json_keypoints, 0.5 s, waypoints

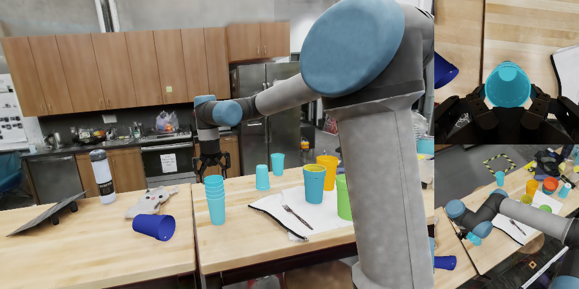R 500 292 183, 0 0 -100, 0 -100 0, 71. Camera -211 438 495, 94 -23 -24, -26 -96 -10
{"arm": {"points": [499.8, 291.9, 303.1, 499.9, 337.2, 183.1, 500.3, 246.4, 183.1]}}

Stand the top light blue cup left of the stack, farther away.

{"arm": {"points": [501.5, 291.6, 335.9, 501.3, 316.1, 215.7, 501.4, 265.3, 216.1]}}
